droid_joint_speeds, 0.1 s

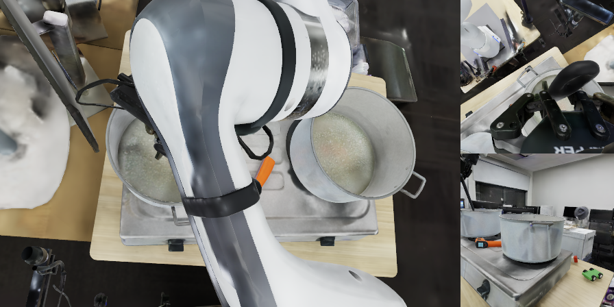R joints 15 -1 -5 -83 16 65 54, 433 161 460, -36 19 -91, 61 79 -8, 34. Camera 306 200 983, 24 -24 -94, -5 -97 23

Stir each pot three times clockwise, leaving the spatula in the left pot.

[0.01, -0.11, 0.01, -0.16, 0.34, 0.05, 0.26, 1.00]
